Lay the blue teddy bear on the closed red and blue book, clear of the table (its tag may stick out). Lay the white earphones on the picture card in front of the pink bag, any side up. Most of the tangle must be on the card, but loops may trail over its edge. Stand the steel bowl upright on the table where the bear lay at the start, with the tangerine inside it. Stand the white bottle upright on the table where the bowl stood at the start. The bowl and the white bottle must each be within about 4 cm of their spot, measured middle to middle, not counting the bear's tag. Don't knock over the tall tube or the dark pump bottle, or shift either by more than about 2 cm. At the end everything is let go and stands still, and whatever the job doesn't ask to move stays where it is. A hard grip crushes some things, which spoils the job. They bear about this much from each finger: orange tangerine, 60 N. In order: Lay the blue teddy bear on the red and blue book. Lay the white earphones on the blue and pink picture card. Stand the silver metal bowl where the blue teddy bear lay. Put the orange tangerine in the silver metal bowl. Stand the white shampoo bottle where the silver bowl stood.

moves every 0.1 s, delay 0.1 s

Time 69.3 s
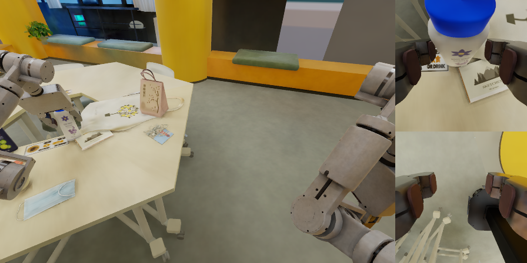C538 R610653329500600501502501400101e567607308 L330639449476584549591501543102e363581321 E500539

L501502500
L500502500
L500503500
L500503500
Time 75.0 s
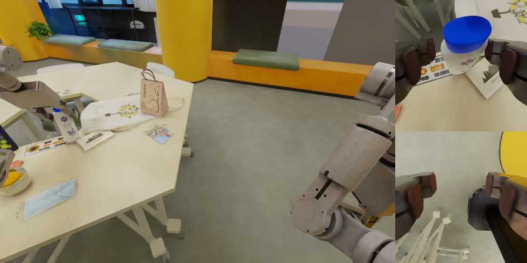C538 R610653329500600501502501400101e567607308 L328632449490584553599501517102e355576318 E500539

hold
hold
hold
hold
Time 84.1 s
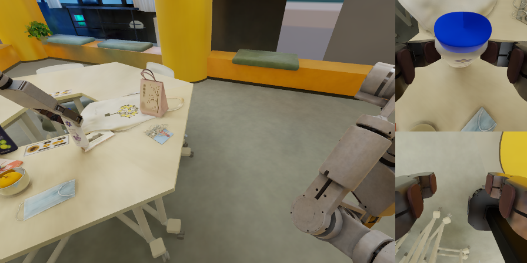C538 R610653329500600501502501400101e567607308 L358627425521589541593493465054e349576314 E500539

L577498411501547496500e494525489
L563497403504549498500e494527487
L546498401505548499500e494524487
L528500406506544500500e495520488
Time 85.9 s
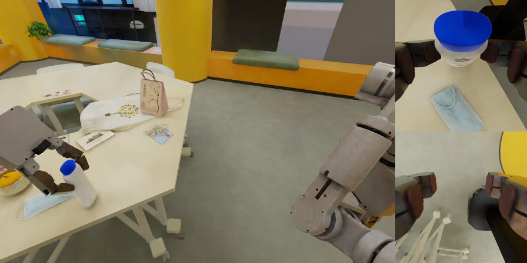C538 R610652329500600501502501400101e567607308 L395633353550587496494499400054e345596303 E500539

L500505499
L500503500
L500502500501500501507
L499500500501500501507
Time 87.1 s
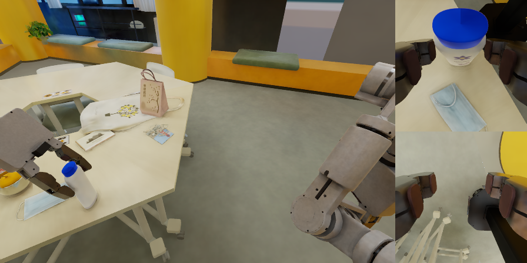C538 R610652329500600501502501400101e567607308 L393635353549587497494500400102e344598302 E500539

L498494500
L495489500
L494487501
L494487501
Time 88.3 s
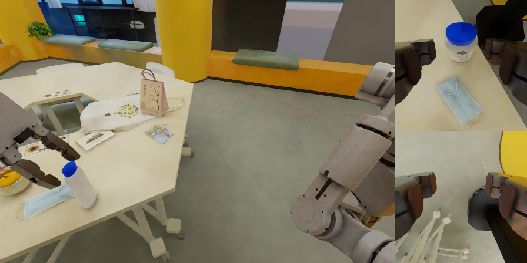C538 R610652329500600501502501400101e567607308 L387621354550587498494501400102e341586305 E500539

L494486501
L494486500
L495487500e491484498
L495487501e490484497
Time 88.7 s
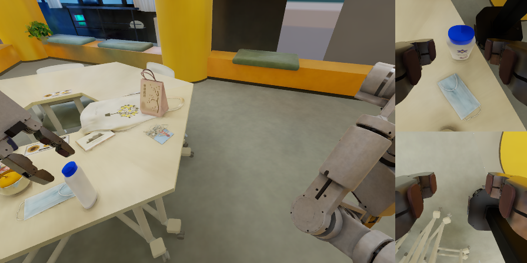C538 R610652329500600501502501400101e567607308 L385615354549587498494500400102e340581306 E500539

L493487500
L494487501
L496492501
L499497500
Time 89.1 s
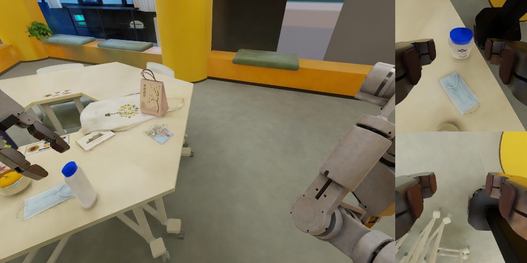C538 R610653329500600501502501400101e567607308 L383610355550587498494501400102e338576306 E500539

hold
hold
hold
hold
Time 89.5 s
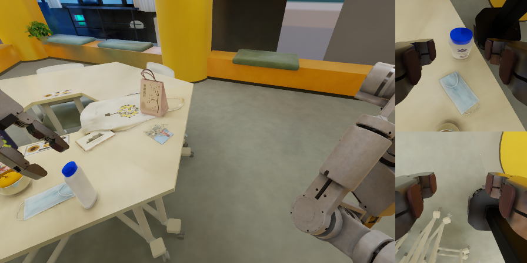C538 R610653329500600501502501400101e567607308 L383610355550587498494501400102e338575306 E500539

hold
hold
hold
hold
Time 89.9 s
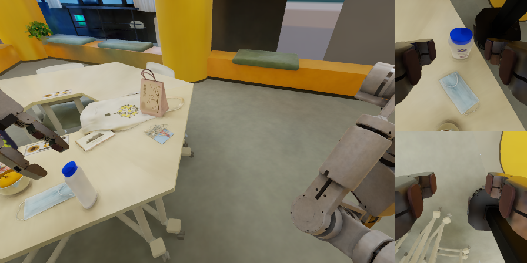C538 R610653329500600501502501400101e567607308 L383610355550587498494501400102e338575306 E500539

hold
hold
hold
hold
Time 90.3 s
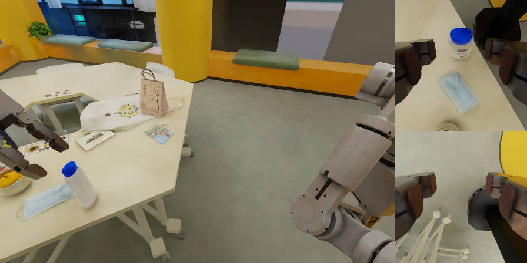C538 R610653329500600501502501400101e567607308 L383610355550587498494501400102e338575306 E500539

done
